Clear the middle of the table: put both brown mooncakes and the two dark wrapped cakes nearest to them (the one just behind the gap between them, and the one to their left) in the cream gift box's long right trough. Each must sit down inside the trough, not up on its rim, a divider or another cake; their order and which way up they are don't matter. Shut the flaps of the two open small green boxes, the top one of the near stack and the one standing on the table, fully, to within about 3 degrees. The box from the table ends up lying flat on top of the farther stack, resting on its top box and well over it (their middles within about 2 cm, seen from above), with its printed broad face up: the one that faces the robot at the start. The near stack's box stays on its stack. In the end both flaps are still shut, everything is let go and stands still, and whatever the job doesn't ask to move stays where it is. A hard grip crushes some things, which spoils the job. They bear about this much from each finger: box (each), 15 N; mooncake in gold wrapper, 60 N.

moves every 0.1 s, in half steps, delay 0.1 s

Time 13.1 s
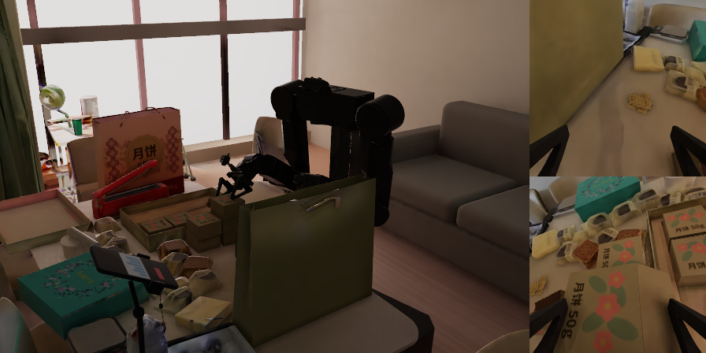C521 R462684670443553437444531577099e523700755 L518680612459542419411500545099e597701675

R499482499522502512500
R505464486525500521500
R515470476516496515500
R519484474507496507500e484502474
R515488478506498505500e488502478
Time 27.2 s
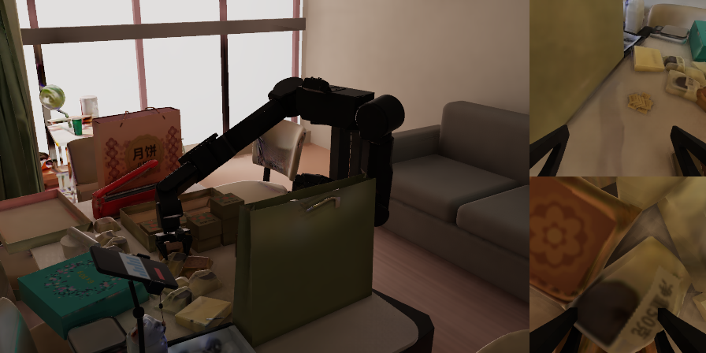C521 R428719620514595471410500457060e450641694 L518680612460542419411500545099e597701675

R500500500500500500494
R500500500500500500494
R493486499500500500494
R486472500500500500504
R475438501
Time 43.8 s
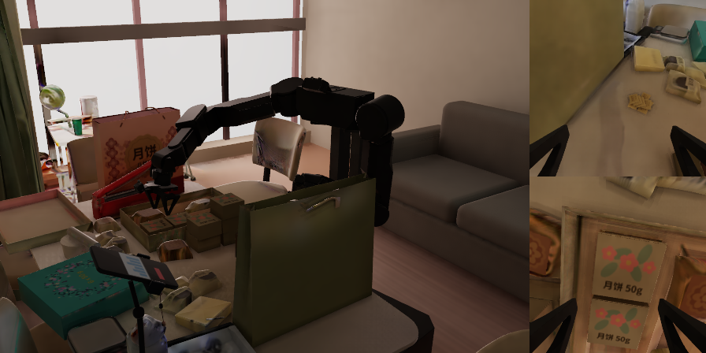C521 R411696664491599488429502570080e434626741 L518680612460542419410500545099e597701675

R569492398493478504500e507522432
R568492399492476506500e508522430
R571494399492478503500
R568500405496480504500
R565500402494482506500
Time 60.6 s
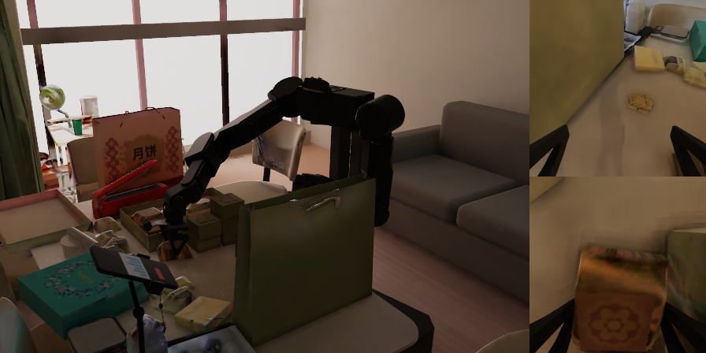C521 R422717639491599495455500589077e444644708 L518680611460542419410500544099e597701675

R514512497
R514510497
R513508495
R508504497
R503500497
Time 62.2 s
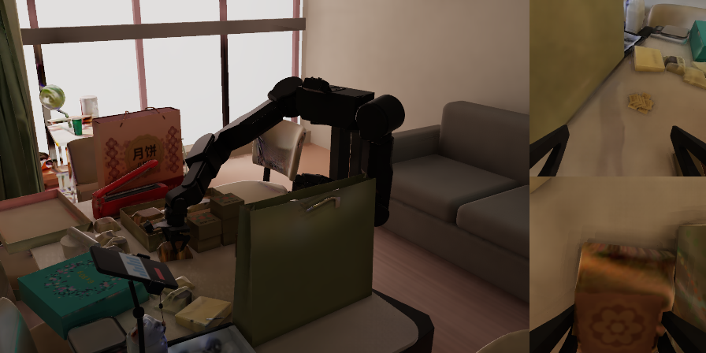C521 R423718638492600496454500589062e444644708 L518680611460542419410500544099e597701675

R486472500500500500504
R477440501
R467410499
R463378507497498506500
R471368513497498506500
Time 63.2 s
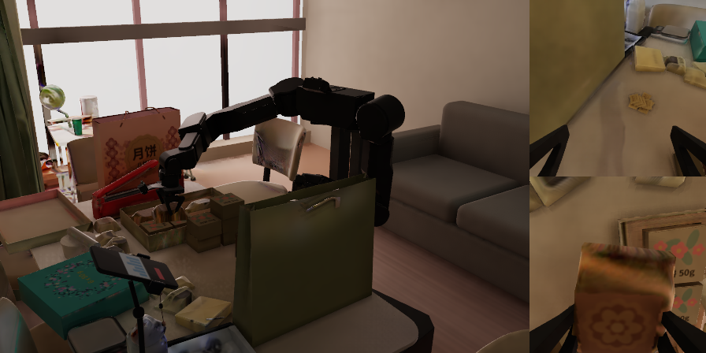C521 R419689656494600494453502588062e435627729 L519680611460542419410500544099e597701675

R507492626502490504500
R507486617497490506500
R514494621499490501500
R516494620500490500500
R511488619497492500500
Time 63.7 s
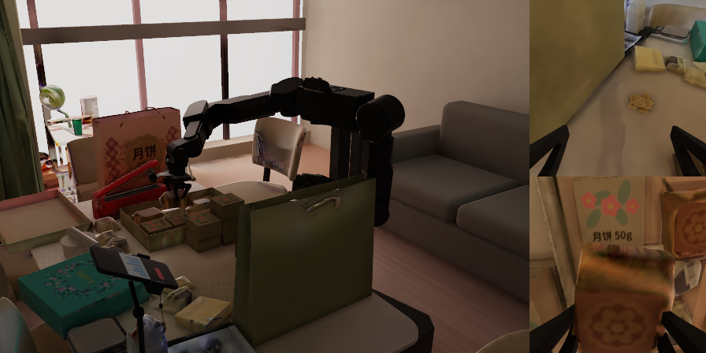C521 R420690686494600497447499585062e436622758 L519680611460542419410500544099e597701675

R509490619496494502500
R510494623499494501500
R511522610
R509546595500496503500
R511570561
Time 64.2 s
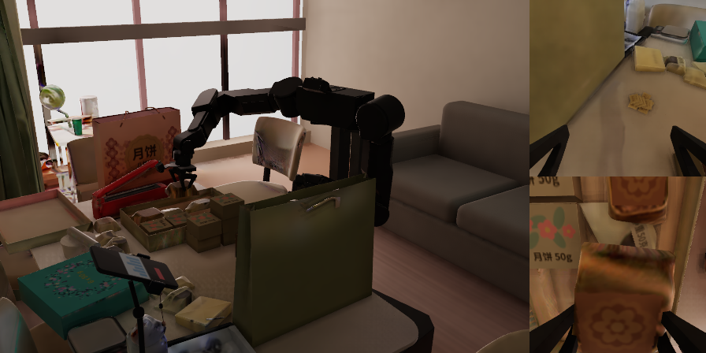C521 R421695712492600494444500583062e442618780 L518680611460542419410500544099e597701675

R509580534
R502574516
R500570511
R500548503
R500534506
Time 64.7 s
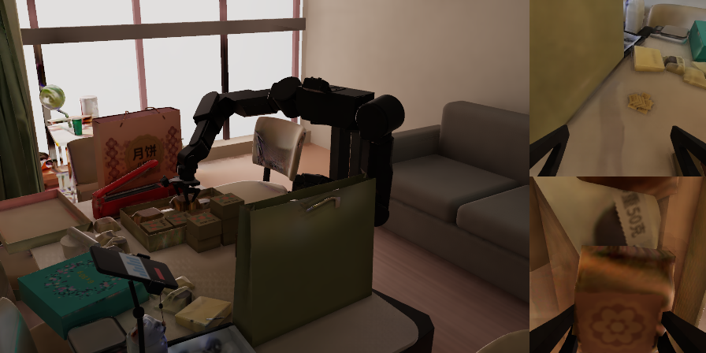C521 R422711716492600494443500582062e443622781 L518680612460542419410500545099e597701675

R500518506
R500508506
hold
hold
hold
R500500503501500499517
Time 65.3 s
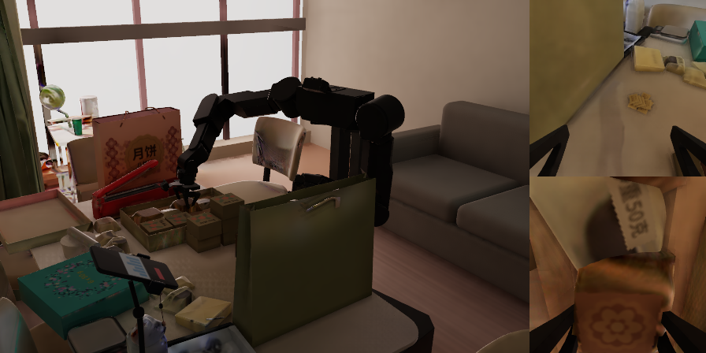C521 R422713717492600495444500583062e443623780 L518680612460542419410500545099e597701675

R500498503500500500517
R497484500500500500513
R500472500
R497444497
R496418496
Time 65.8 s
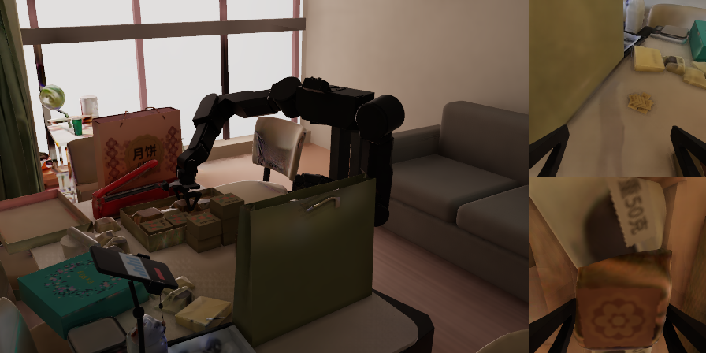C521 R422710717495600497444500583078e443621781 L518680612460542419410500545099e597701675

R498394493494498506500
R504382487493498507500
R516380468490496513500
R529386458488496516500
R544406451485492516500
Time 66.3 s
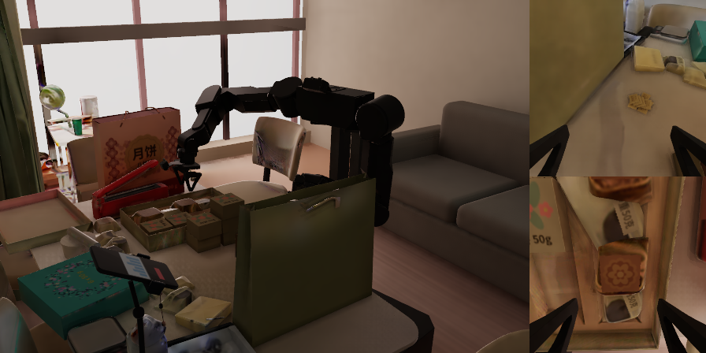C521 R425688714491599495446499584078e445614785 L518680612460542419410500545099e597701675

R545420452486492517500
R541438459489494514500
R537446458488492513500e495508490
R530458462490492510500e494510489
R528470474492494506500
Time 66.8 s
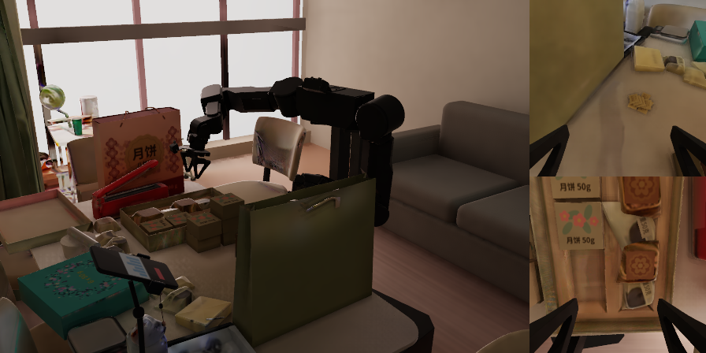C521 R432674707480597487445499584078e444613784 L518680612460542419410500545099e597701675

R518484487496494504500
R510488493497496503500
R507490493
R505490491
R505490491
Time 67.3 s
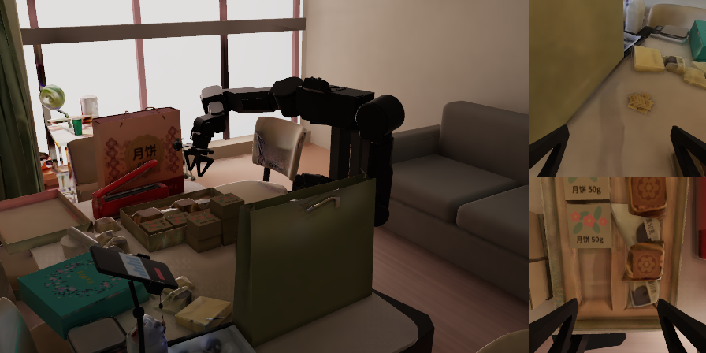C521 R433674706479597487445500583078e444614783 L518680612460542419410500545099e597701675

R504490493
R503490494
R501494496
R500496497
hold
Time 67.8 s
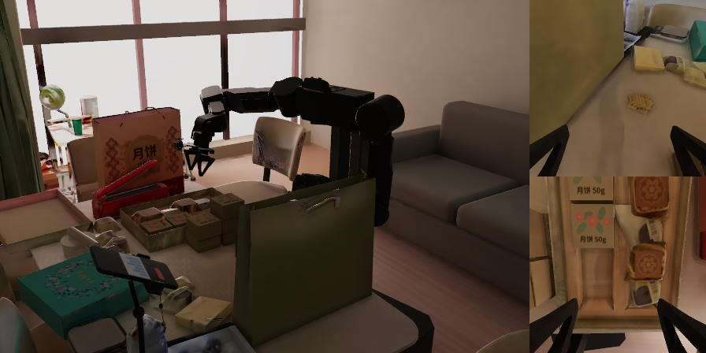C521 R434673705479597486443500583078e443614784 L518680612460542419410500545099e597701675

hold
B499496500
B498492501
B496487501
B495483501
B494481501
B493480501
B492480502
B492481502
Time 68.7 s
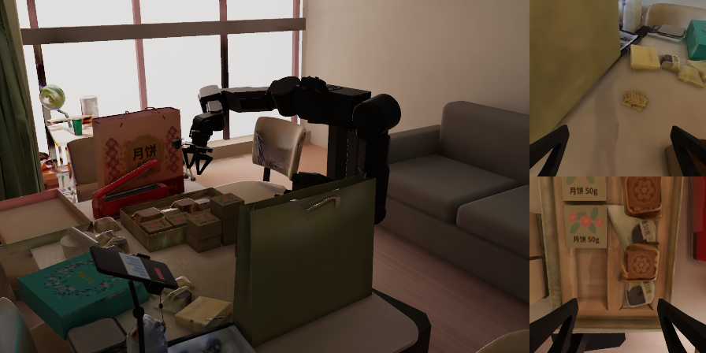C521 R432673710479597485443500582078e441614788 L516680616460542419410500544099e595701680

B492481502
B492481502
B493481501
B493481501
B493480502
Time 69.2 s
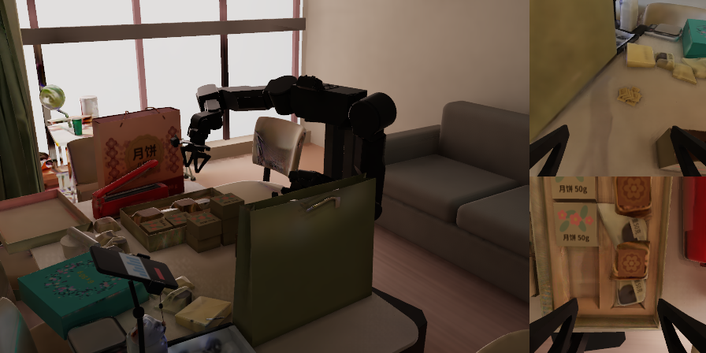C521 R429673714479597485443500582078e438614793 L514680621460542419410500544099e592701685

B493480502
B492480502
B492480502
B492481501
B492481501
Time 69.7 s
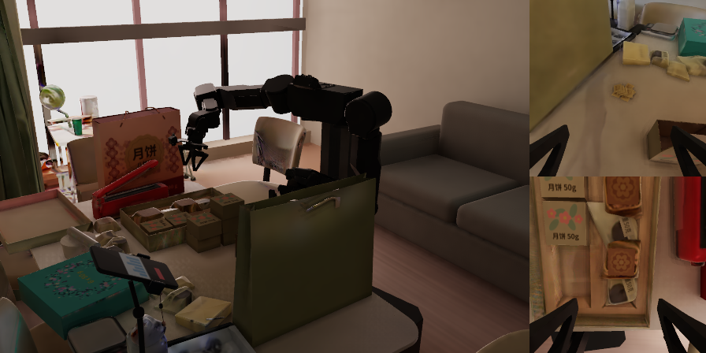C521 R426673719479597485443500582078e435614797 L511680627460542418410500544099e590701691

B492481502
B493481502
B493481502
B493480502
B493480501
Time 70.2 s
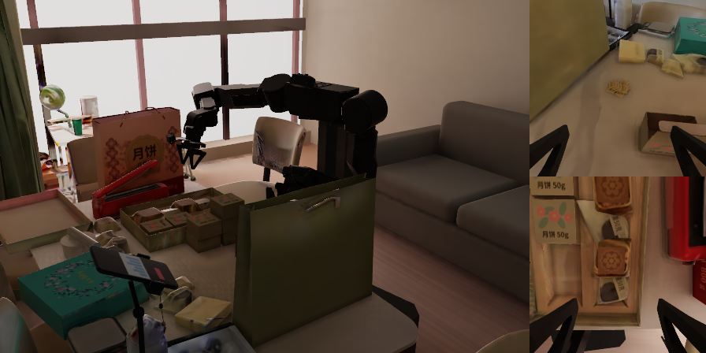C521 R424673724479597485442500582078e432614802 L509680632461542418410500543099e587701696

B492480501
B492481502
B492481502
B492481502
B492481502
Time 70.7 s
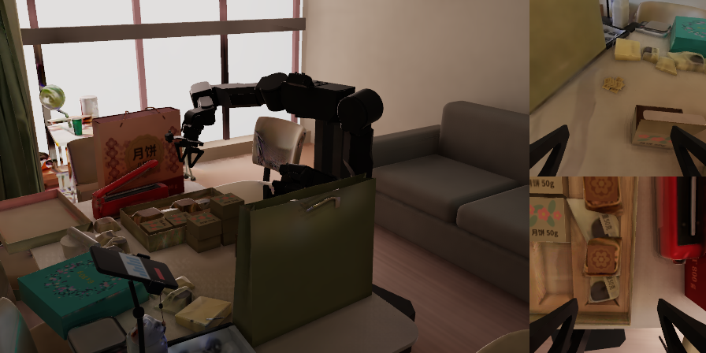C521 R421673729479597485442500581078e430614807 L507680637461542418410500543099e585701702

B494485501
B496490501
B497494500
hold
hold
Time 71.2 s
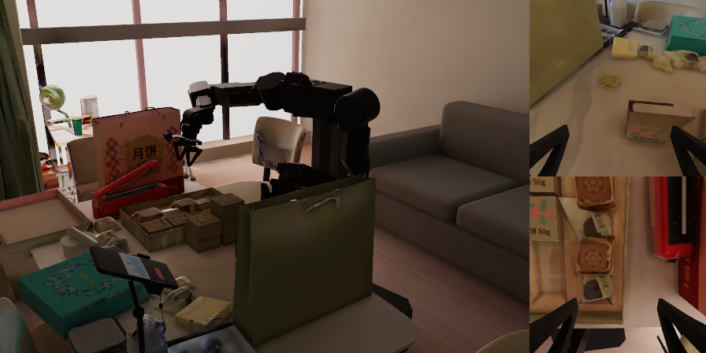C521 R420673732479597485442500581078e428614810 L506680640461542418410500543099e583701705

hold
hold
L494500500500500500460
L487502499500502500460
L483502497500502500460e495502456
L479504496500502500474e497504443
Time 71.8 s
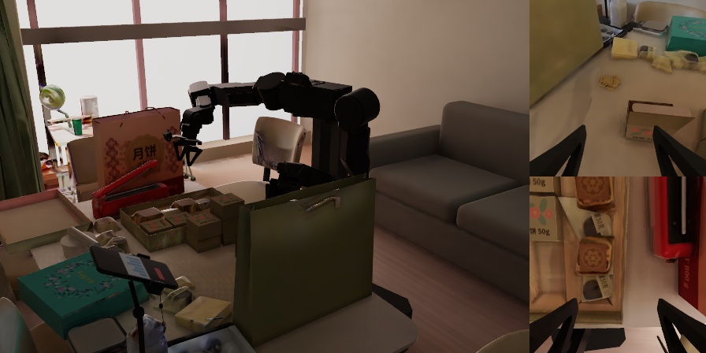C521 R420673732479597485442500581078e428614810 L505680640462543418409498542049e583701703

L474504495497506497490
L480510497
L480510500501504499500e494500466
L477508500e494500458
L476504496497506497500
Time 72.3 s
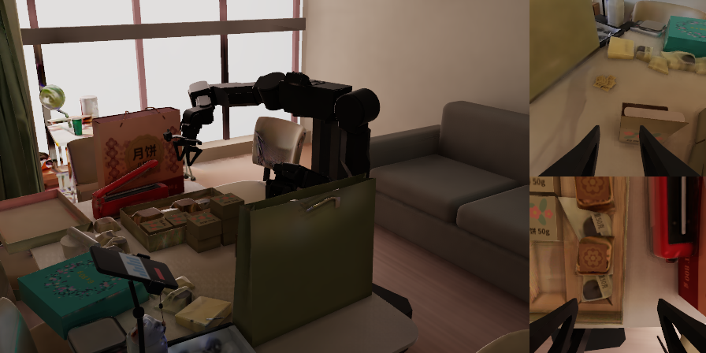C521 R420673732479597485442500581078e428614810 L501680639459542419410499544038e582702696

L479508496
L480510497501504499500
L479508499e493498468
L480506497499504499500e493498462
L477504495497506497500
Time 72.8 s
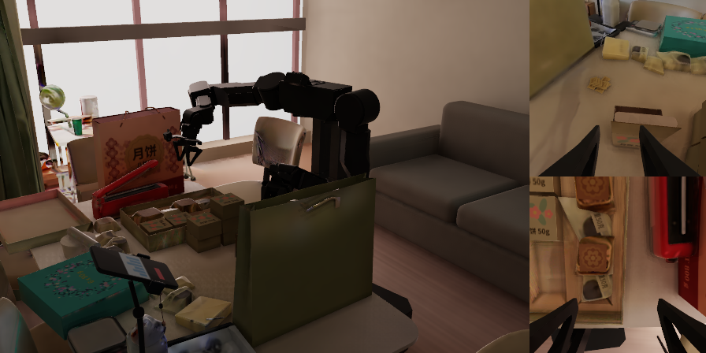C521 R420673732479597485442500581078e428614810 L497681639458542420411499546038e580701690

L482510496
L480508497500504497500
L479508499e490496476
L477506497e488496472
L479508496499504499500
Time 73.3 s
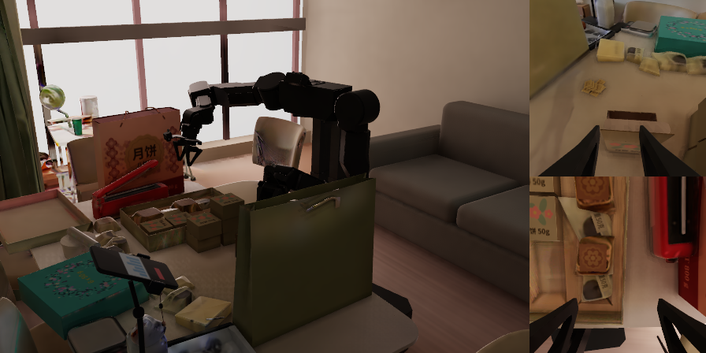C521 R420673732479597485442500581078e428614811 L494682638456542420412499548038e578701685

L482510496
L483510497500504497500
L482508496
L483506494
L483512494500504497500e494496475
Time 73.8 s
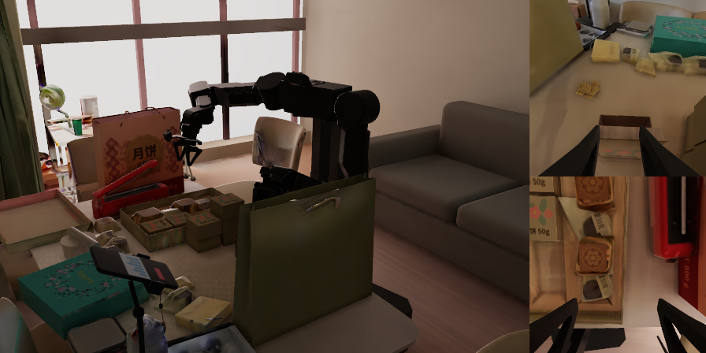C521 R420673732479597485442500581078e428614810 L491683637455542421413499549038e576700682

L482514496e496496473
L484510493
L487512496
L490514496
L489516494
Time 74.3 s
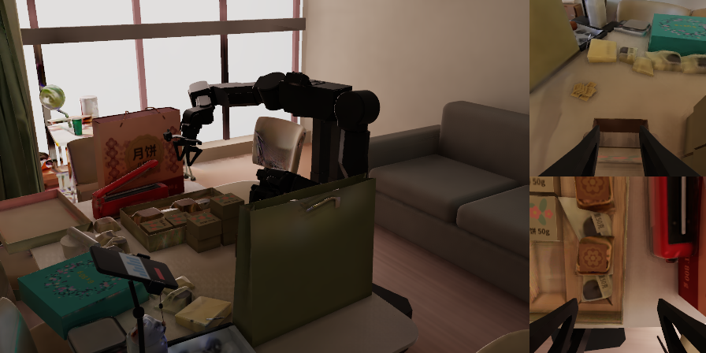C521 R420673732479597485442500581078e428614810 L488685636454542422414500551038e575700679

L491514494
L491514492e500496480
L490512487e500496477
L489510486
L493514487
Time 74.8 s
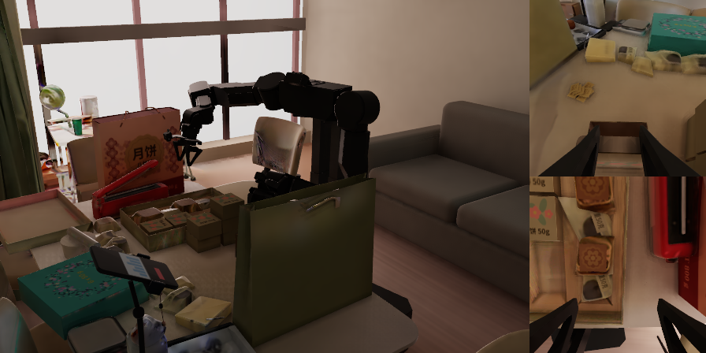C521 R420673732479597485442500581078e428614810 L486686635454542422414499551038e574699677

L493518487
L496518487
L494522489
L496524490
L497520489
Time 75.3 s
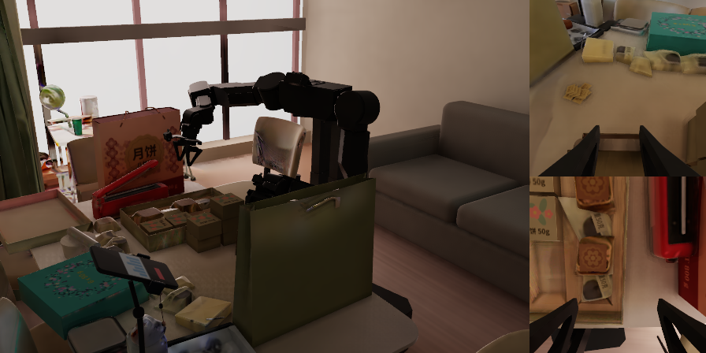C521 R420673732479597485442500581078e428614810 L484689634453542423414499552038e574699676

L497518489
L496518487
L497516489
L498516487
L498518487
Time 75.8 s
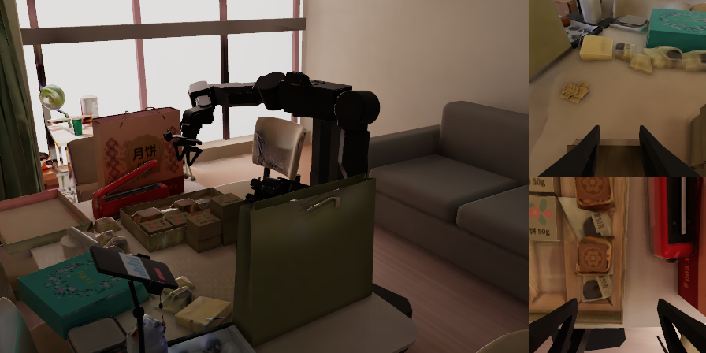C521 R420673732479597485442500581078e428614810 L483691633452542423415499552038e574699675

L500520489
L501520490
L501520490
L503522491
L504524493
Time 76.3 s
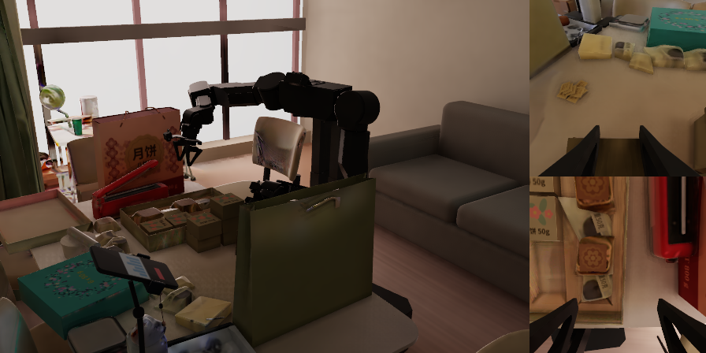C521 R420673732479597485442500581078e428614811 L482694632452542423415499552038e574699675

L504524493
L504524493
L506526494
L507528496
L508526497
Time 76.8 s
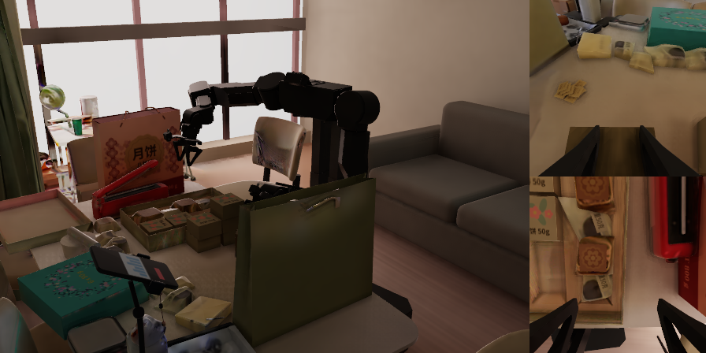C521 R420673732479597485442500581078e428614811 L482696631452541422415499552038e574699675

L508528497
L506528497
L507532496
L507532499
L508538500
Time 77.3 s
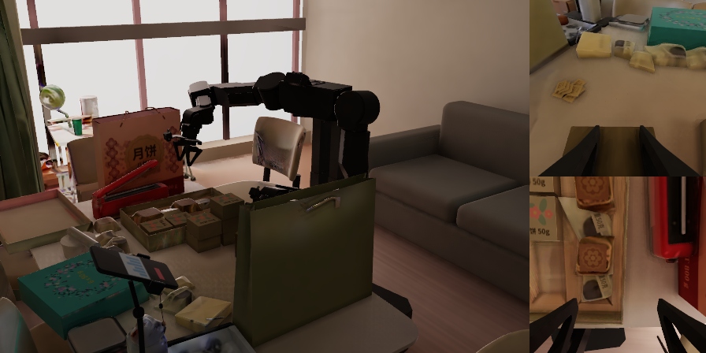C521 R420673732479597485442500581078e428614811 L482698630452539422415499552038e575699676

L510542501506500494500
L500500500500500500500
L500500500500500500500
hold
hold
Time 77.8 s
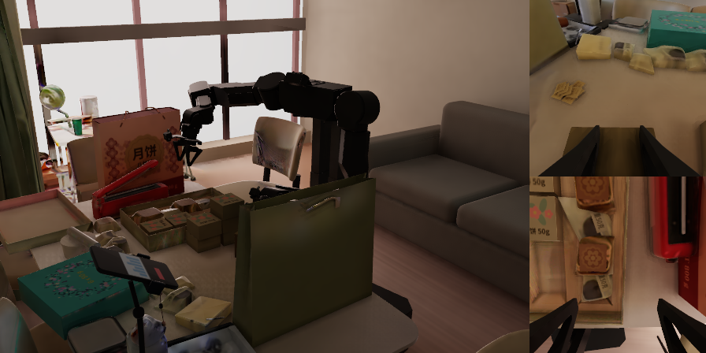C521 R420673732479597485442500581078e428614811 L481698630451538422415498552038e575699676

hold
L503500500493500504540
L504496501486500509540
L510504504485498507540
L511508503484498504529
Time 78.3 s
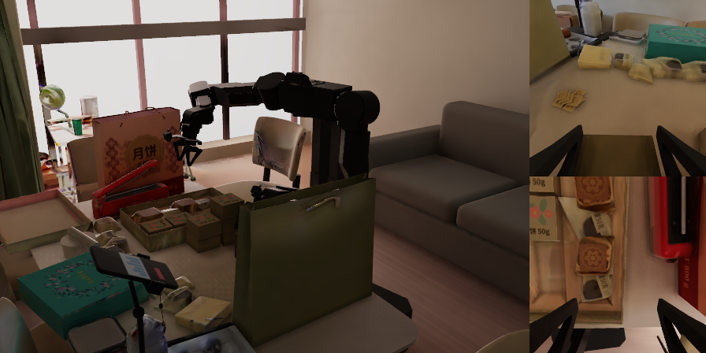C521 R420673732479597485442500581078e428614811 L482695629450527418414497552083e576700677

L510510501483498506517
L509508503482500507506
L510512504484500504500
L510512504486500503500
L506514503492500500500
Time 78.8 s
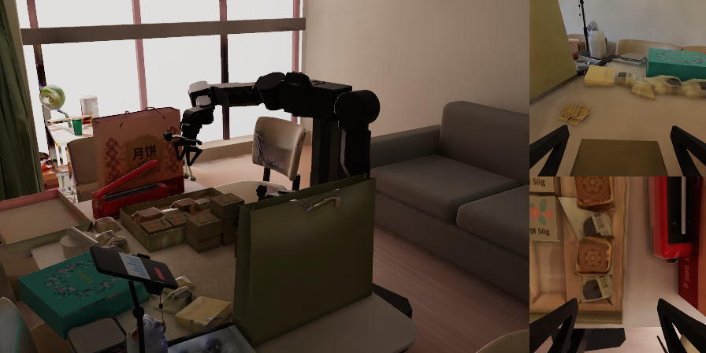C521 R420673732479597485442500581078e428614811 L483693629449509414414498551099e579700679

L503520503
L503524503
L504526504
L506530506
L506530506
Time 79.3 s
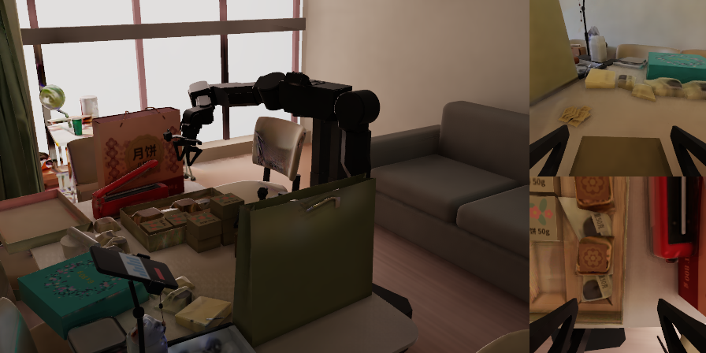C521 R420673732479597485442500581078e428614811 L484695630449507414414499551099e580700680

L504528504
L504528504
L504528504
L503528506
L501528507
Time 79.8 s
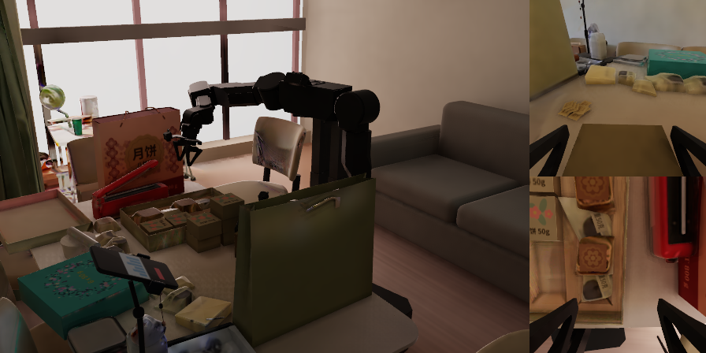C521 R420673732479597485442500581078e428614811 L484699631449507414414499551099e581700681

L501528507
L501528507
L503530508
L503528506
L503528506
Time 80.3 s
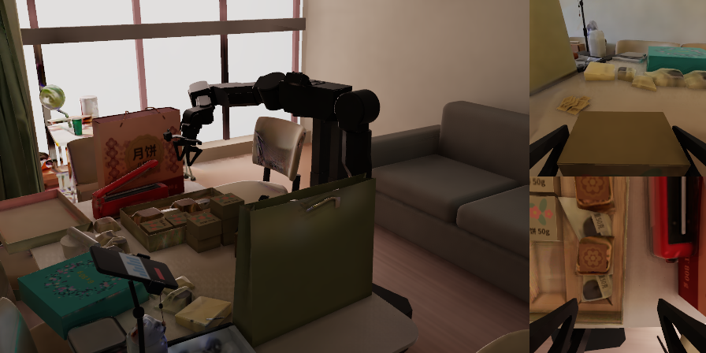C521 R420673732479597485442500581078e428614811 L485703631448507415415500552099e582700682

L503526506
L501528507
L500524508
L499516507
L499510507e496500499
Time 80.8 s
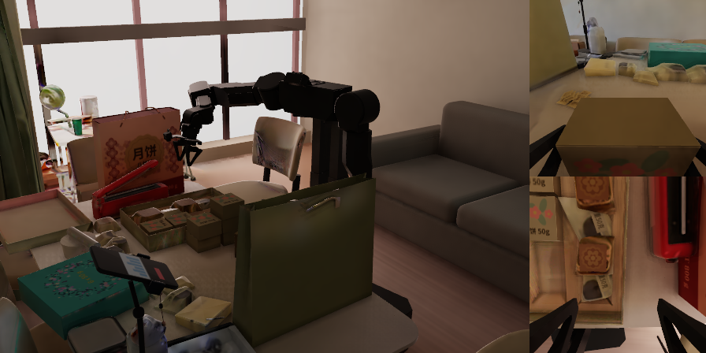C521 R420673732479597485442500581078e428614811 L485706632448507415414501552099e582701683

L497508506e497500497
L497504503
L496504504
L499504501
hold
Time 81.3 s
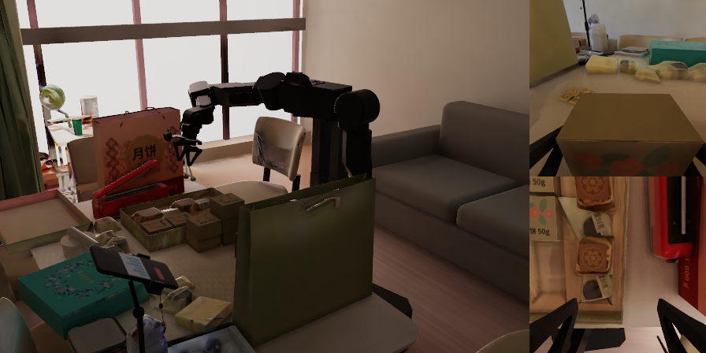C521 R420673732479597485442500581078e428614811 L486707631449509414414500551099e582701683

hold
hold
L500500500500500500495
L500500500500500500495
L500500500500500500495
L500500500500500500495
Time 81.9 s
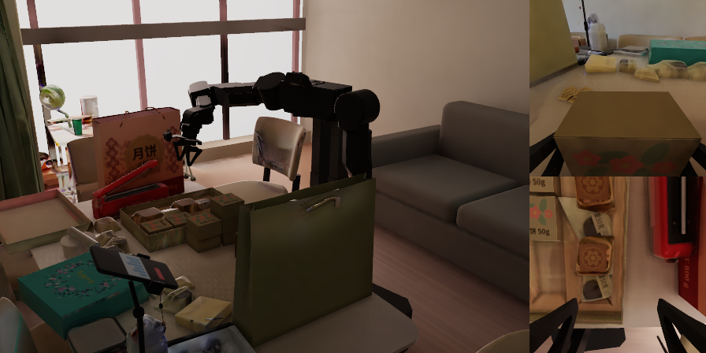C521 R420673732479597485442500581078e428614811 L486707632449509414414500551094e582701683

L500500500500500500495
L500500500500500500495
hold
hold
hold
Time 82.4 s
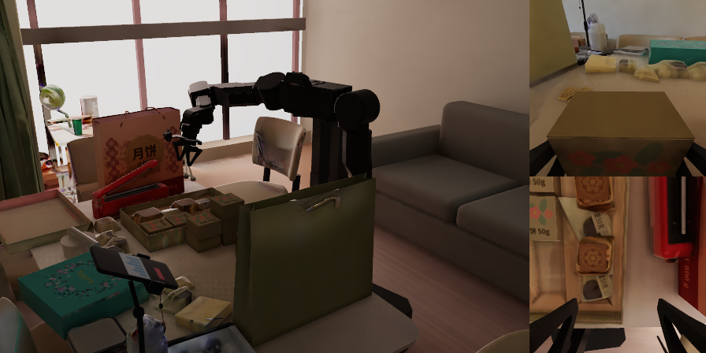C521 R420673732479597485442500581078e428614811 L486707632449509414414500551086e582701683

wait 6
L500498500500500500495
L500498500500500500495
L500482500500500500495
L500466500500500500508
L496432499503502500500
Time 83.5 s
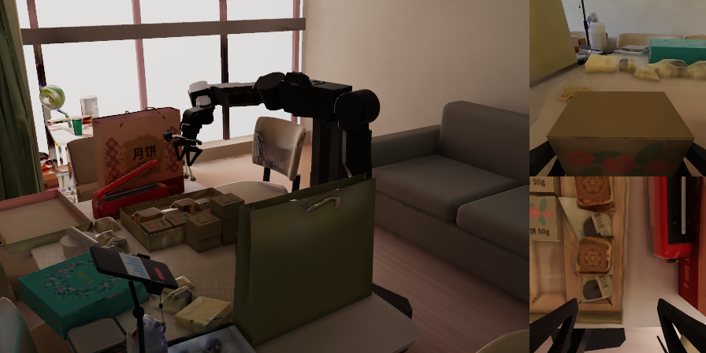C521 R420673732479597485442500581078e428614811 L486707632450512414414501551085e581700680

L493396496501504499500
L481388485506512494500
L474406480514520489500
L474430478513522484500
L477444478513520484500
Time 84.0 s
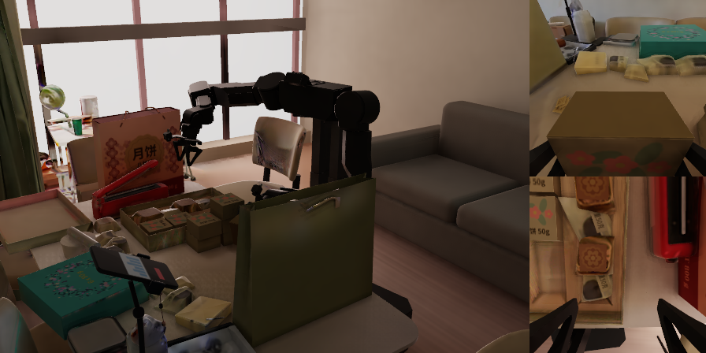C521 R420673732479597485442500581078e428614811 L480692630443531424421506561085e578697669

L476460482517520483500
L476462479517520483500
L476462476515520481500
L477460472515518481500
L477462472513518482500
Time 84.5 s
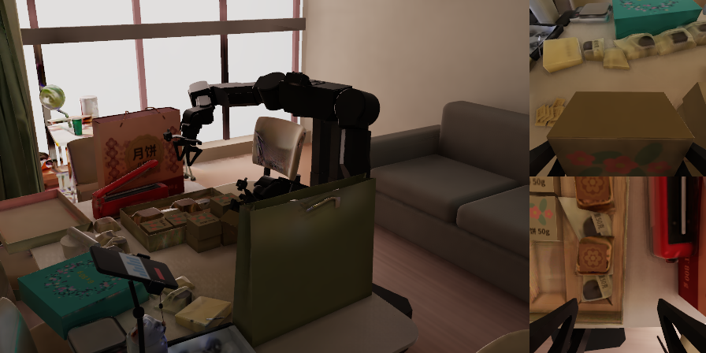C521 R420673732479597485442500581078e428614811 L473690629439558445437507577085e572690653

L477464472514518480500
L479474473517518477500
L476478468517516477500
L476482471517512474500
L474482475518510473500
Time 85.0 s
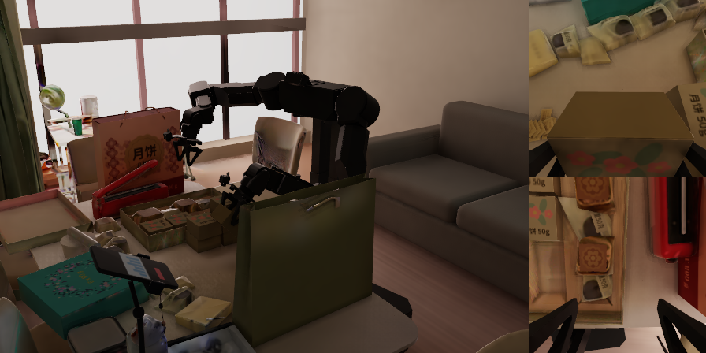C521 R420673732479597485442500581078e428614810 L466684627446578468453504588085e562678639

L466480486521510473500
L463478492521508473500
L451476513521506473500e433352403
L458474506508504466500
L465476499505494463500
